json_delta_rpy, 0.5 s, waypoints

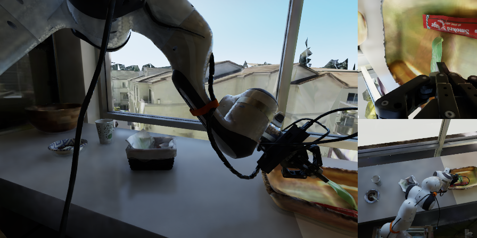R 580 -592 76, 18 -83 -53, -11 52 -85, 0. Camera -4 -470 333, 84 50 -22, 51 -86 2

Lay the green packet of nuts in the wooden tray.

{"arm": {"position": {"x": 6.4, "y": 1.3, "z": -8.3}, "rotation": {"roll": -0.2, "pitch": 0.3, "yaw": 2.1}, "grip": 0.30}}
